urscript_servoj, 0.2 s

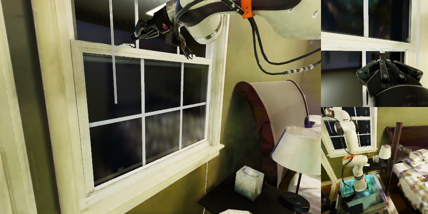R joints -6 12 23 -75 10 158 -15, 783 195 833, 88 35 -32, -37 93 1, 0. Camera 218 551 684, 74 -65 -20, -66 -75 1
servoj([-0.1070, 0.2121, 0.3949, -1.3043, 0.1720, 2.7608, -0.2683])
rq_move(255)

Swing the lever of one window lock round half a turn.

servoj([-0.1749, 0.1523, 0.4266, -1.4194, 0.2992, 2.8186, -0.4057])
